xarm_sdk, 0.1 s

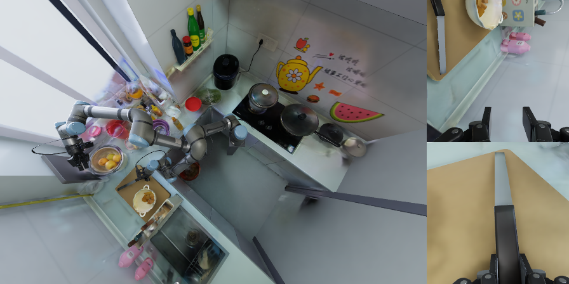R -399 682 47, -32 63 -71, 89 45 0, 27. L -343 923 376, -85 -19 -48, -43 -26 86, 40. Camera -372 -5 1201, 27 3 -96, 2 -100 -3
right.set_servo_cartesian([-399.0, 681.9, 47.2, 179.8, -44.8, 116.8])
right.set_gripper_position(258)
left.set_servo_cartesian([-342.5, 922.7, 376.0, 119.2, 7.9, -72.9])
left.set_gripper_position(384)

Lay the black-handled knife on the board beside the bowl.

right.set_servo_cartesian([-398.8, 681.5, 47.6, 179.8, -44.8, 116.8])
right.set_gripper_position(404)
left.set_gripper_position(385)
